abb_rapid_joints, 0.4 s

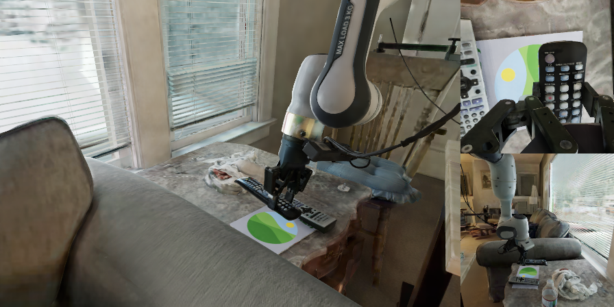R joints 4 44 20 -135 22 187 17, 449 226 87, 9 25 -96, 35 90 26, 48. Camera 219 794 491, 50 -76 -41, -83 -55 1
MoveAbsJ [3.5,44.1,20.5,-135.1,22.2,187.1,17.4], vmax, fine, tool0;
g_MoveTo 47.9;

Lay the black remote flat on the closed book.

MoveAbsJ [1.3,51.2,20.8,-135.8,18.7,193.2,13.9], vmax, fine, tool0;
g_MoveTo 7.6;
